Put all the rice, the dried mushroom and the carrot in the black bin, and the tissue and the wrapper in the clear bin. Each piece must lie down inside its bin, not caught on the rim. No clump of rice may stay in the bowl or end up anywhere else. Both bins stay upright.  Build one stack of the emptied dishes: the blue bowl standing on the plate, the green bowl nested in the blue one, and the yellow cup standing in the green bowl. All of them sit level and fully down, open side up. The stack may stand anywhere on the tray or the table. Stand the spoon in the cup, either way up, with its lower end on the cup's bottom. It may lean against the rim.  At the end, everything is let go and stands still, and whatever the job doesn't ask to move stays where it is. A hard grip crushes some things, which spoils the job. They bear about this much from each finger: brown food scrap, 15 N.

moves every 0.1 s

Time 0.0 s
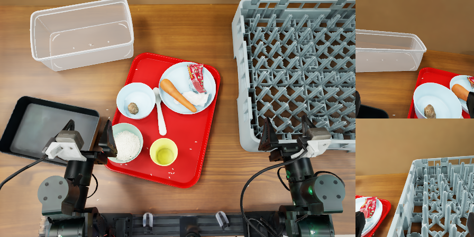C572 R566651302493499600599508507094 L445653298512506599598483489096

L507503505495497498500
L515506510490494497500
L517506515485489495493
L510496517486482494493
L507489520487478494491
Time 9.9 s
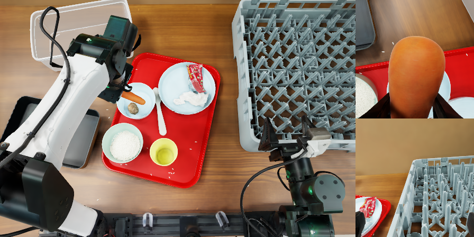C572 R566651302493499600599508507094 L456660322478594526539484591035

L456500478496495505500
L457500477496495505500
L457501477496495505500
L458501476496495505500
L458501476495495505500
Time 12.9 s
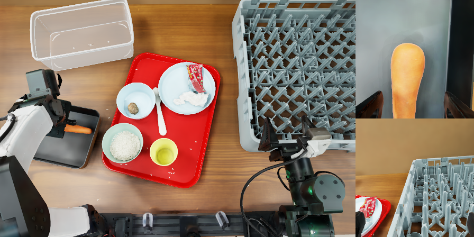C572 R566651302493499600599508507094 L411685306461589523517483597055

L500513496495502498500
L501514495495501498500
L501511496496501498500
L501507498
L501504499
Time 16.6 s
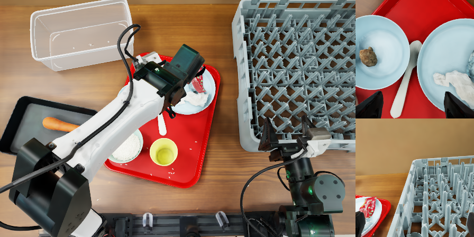C572 R566651302493499600599508507094 L488665322487589544590492543056

L541496516499514503500
L541497517499515502500
L541499519499515502500
L541500518498515502500
L540505519498515502500
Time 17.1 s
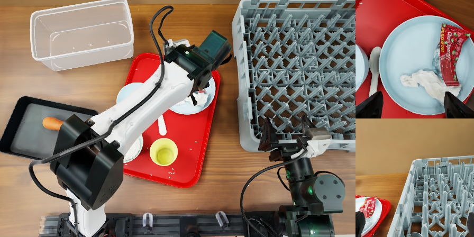C572 R566651302493499600599508507094 L503665331492590543596495527056

L539508520498515502500
L535510518498514502500
L525507511499511501500
L515510506499507501500
L509512505500505500500
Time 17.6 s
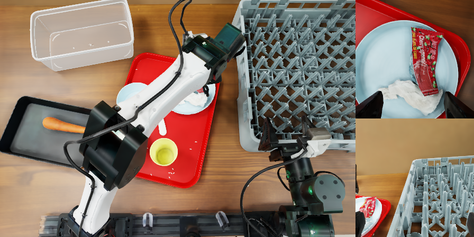C572 R566651302493499600599508507094 L512669338496591542599497515056

L507515507
L505516506
L503518502
L501518501
L499517501
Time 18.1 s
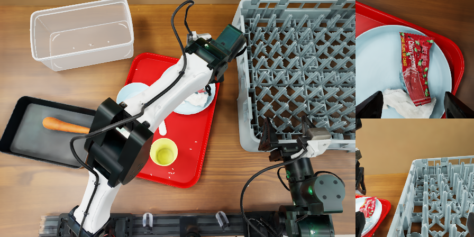C572 R566651302493499600599508507094 L514672341499590544599496512056

L498517501
L497518501
L497518500498500502500
L497516498497500502500
L497513497497500502500
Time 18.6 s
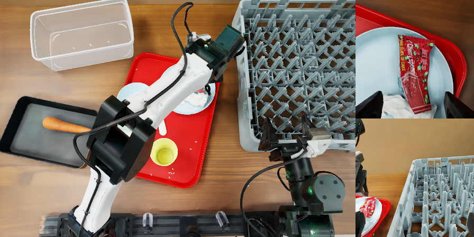C572 R566651302493499600599508507094 L514675342499590544599496512056

L498511498
L498509498
L498508498
L499506498
L499505498
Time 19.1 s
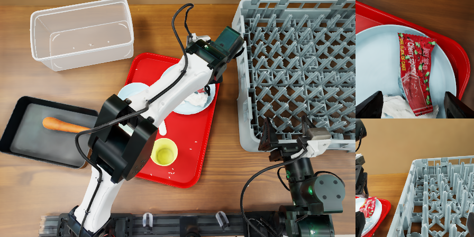C572 R566651302493499600599508507094 L514677342498590543599497512056

L499504498
L499503498
L499502498
L499502499
hold
